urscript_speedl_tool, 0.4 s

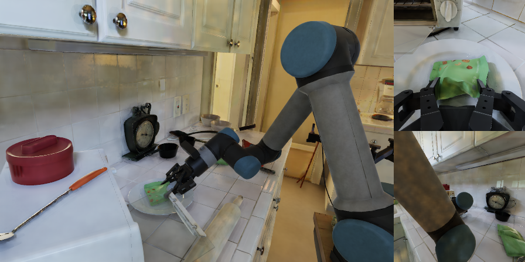R -78 441 708, -73 57 -37, -45 0 90, 51. Camera 469, 2 31 95, 100 -6 0

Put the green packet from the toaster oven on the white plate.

speedl(in_tool([-0.001, -0.002, 0.001, 0.00, -0.01, 0.00]), a=5)
rq_move(19)
